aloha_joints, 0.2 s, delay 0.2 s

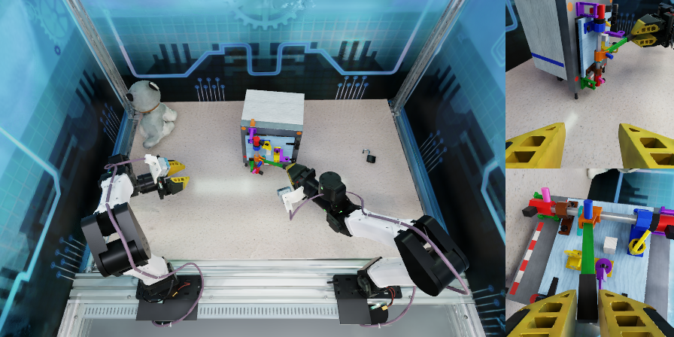R joints 33 79 27 38 -3 -97, 331 -75 165, 78 58 -24, 13 23 97, 13. L joints 24 87 53 -46 78 79, 306 259 190, 42 -88 -21, -90 -43 0, 39. Camera -151 34 984, 51 1 -86, 0 -100 -1
[0.418, 1.518, 0.930, -0.800, 1.368, 1.386, 0.42, 0.575, 1.380, 0.466, 0.672, -0.057, -1.697, 0.14]

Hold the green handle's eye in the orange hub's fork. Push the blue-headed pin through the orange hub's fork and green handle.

[0.418, 1.518, 0.930, -0.800, 1.368, 1.386, 0.43, 0.489, 1.425, 0.492, 0.693, -0.211, -1.739, 0.00]
